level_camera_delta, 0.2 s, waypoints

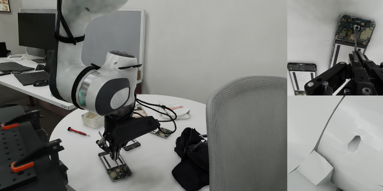R -77 415 540, -8 99 11, -77 1 -64, 4. Camera 465, 2 35 94, 100 -4 0

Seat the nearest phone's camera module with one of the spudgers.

R498508498500500500496
